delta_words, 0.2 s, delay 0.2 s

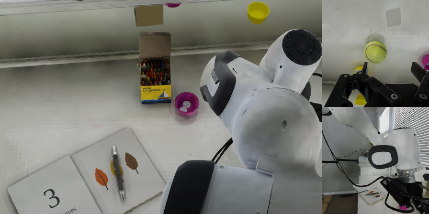R 223 1050 616, -4 96 27, -98 1 -18, 88. Camera 1149, 0 87 49, 100 0 0

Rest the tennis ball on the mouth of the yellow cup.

R right 17 down 12 away 1 tipnear 1 cw 2
